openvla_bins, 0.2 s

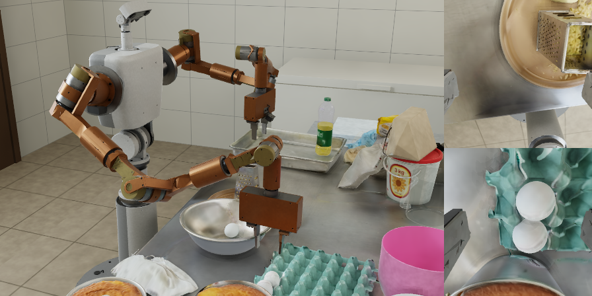R 123 257 1375, -1 94 35, 91 15 -40, 55. L 133 -53 1864, 0 94 35, -51 30 -80, 67. Camera 850, 0 -94 -34

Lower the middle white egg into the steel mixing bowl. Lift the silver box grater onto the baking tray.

131 140 121 128 128 128 166 106 145 100 128 127 128 188
